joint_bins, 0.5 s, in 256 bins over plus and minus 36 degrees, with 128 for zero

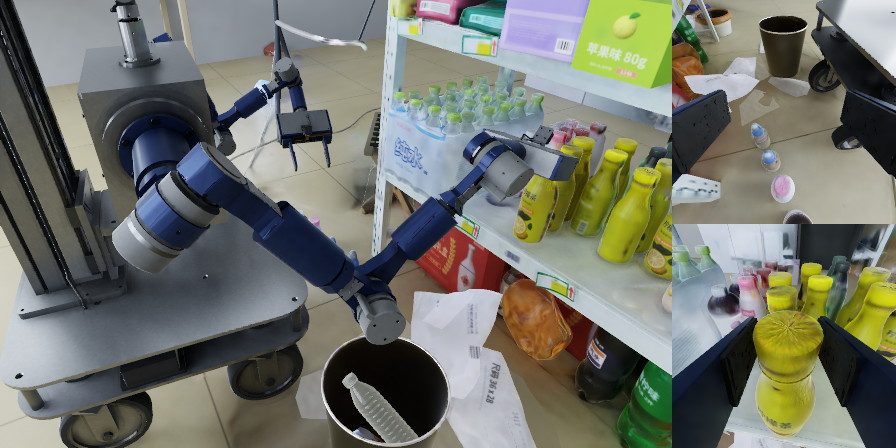R joints -50 81 92 -92 29 66 -17, 728 -259 590, 89 29 -35, 31 -95 0, 42. L joints -110 -73 90 -99 -83 108 67, 386 242 408, -13 -86 -50, -99 15 0, 86. Camera 6 -865 998, 31 76 -56, 93 -38 0

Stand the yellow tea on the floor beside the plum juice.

127 116 143 41 136 209 163 0 128 128 128 128 128 128 128 255
